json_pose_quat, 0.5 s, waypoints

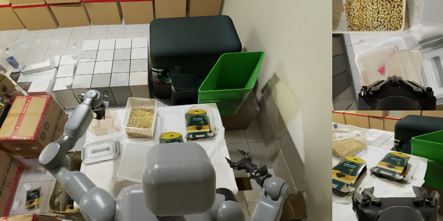R 315 -394 220, 75 37 -55, 46 -89 3, 89. L 610 389 211, 15 5 -99, -98 16 -15, 3. Camera -81 -16 1346, 54 -1 -84, -5 -100 -2
{"right": {"position": [0.315, -0.394, 0.220], "rotation": [0.100, -0.854, -0.213, -0.464], "gripper": 0.089}, "left": {"position": [0.610, 0.389, 0.211], "rotation": [0.075, -0.648, 0.757, -0.032], "gripper": 0.003}}

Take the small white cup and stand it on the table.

{"right": {"position": [0.349, -0.257, 0.227], "rotation": [0.133, -0.809, -0.298, -0.489]}, "left": {"position": [0.530, 0.194, 0.224], "rotation": [0.040, -0.551, 0.833, -0.038], "gripper": 0.000}}
